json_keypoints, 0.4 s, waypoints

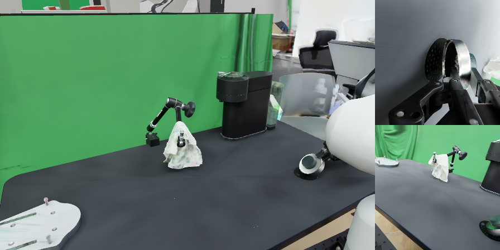R 400 -357 69, 18 81 -56, 9 55 83, 17. Camera -146 422 561, 84 -37 -41, -41 -91 0
{"arm": {"points": [378.8, -454.0, 136.0, 398.7, -366.8, 54.0, 401.8, -346.4, 84.7]}}

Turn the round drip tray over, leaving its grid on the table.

{"arm": {"points": [384.6, -454.8, 119.6, 400.0, -369.1, 32.7, 405.3, -340.7, 78.6]}}
